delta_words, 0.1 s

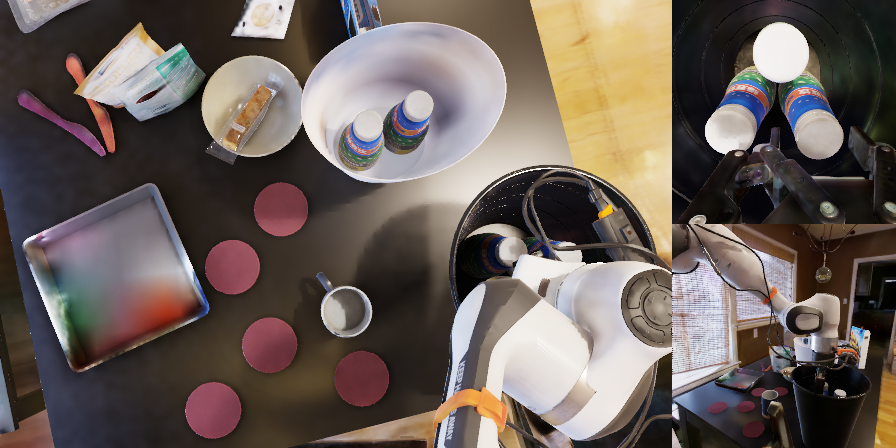R 304 944 -32, 0 100 -1, 47 0 -88, 62. Camera 1153, 3 100 8, 100 -3 0

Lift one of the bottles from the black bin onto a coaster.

R right 2 down 4 tipaway 0 close 40
